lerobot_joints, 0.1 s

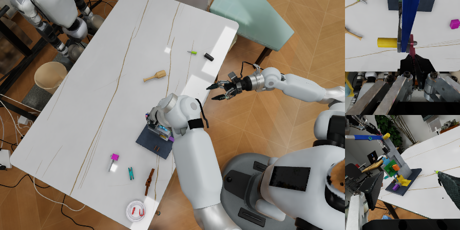R joints -94 44 57 118 79 -22 -28, 463 -246 159, 77 64 -4, 53 -67 -52, 85. L joints -63 -76 79 -72 3 -35 66, 650 4 264, 49 -5 -87, 8 100 -1, 8. Camera 450 205 1100, 13 -28 -95, -91 -41 0
{"right_j1.pos": -94.3, "right_j2.pos": 43.9, "right_j3.pos": 57.3, "right_j4.pos": 117.8, "right_j5.pos": 79.4, "right_j6.pos": -22.2, "right_j7.pos": -27.7, "right_grip.pos": 83, "left_j1.pos": -62.6, "left_j2.pos": -76.0, "left_j3.pos": 79.5, "left_j4.pos": -72.0, "left_j5.pos": 2.5, "left_j6.pos": -35.0, "left_j7.pos": 65.5, "left_grip.pos": 8}

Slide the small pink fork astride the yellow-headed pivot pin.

{"right_j1.pos": -94.3, "right_j2.pos": 43.9, "right_j3.pos": 57.3, "right_j4.pos": 117.8, "right_j5.pos": 79.4, "right_j6.pos": -22.2, "right_j7.pos": -27.7, "right_grip.pos": 84, "left_j1.pos": -62.6, "left_j2.pos": -75.7, "left_j3.pos": 79.5, "left_j4.pos": -72.7, "left_j5.pos": 3.1, "left_j6.pos": -34.4, "left_j7.pos": 65.3, "left_grip.pos": 22}
